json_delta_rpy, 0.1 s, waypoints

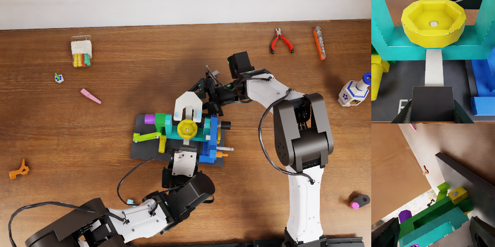R 413 3 78, -13 95 -29, -39 -32 -86, 63. L 258 23 53, 81 -11 -57, -14 -99 -1, 30. Camera 33 35 906, 36 -2 -93, -4 -100 1

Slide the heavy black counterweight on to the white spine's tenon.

{"right": {"position": {"x": -0.6, "y": -0.2, "z": -0.5}, "rotation": {"roll": -0.1, "pitch": 0.1, "yaw": -0.1}, "grip": 0.68}, "left": {"position": {"x": 1.4, "y": -1.3, "z": 2.1}, "rotation": {"roll": -0.1, "pitch": -0.2, "yaw": 0.3}, "grip": 0.17}}
